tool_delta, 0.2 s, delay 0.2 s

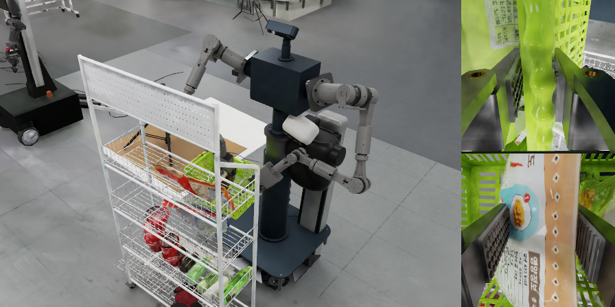R -22 1319 1730, 7 92 38, 82 17 -55, 42. L 96 1326 1635, -51 79 34, 65 62 -44, 17. Camera 1192, 0 56 83, 100 0 0

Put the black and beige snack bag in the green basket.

R500500501500500500522 L500497499501500501483
